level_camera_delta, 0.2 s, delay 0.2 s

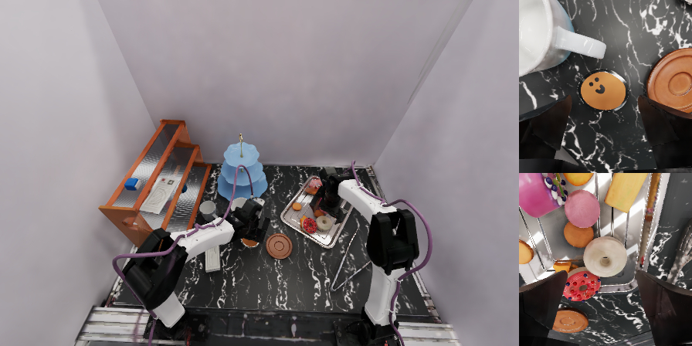R 301 777 471, 22 95 21, 79 -5 -61, 91. L -23 793 398, 21 83 52, 94 -2 -35, 91. Camera 847, 1 74 68, 100 -2 0

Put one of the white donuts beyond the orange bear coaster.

R504545495498503499500 L504486505507492494500
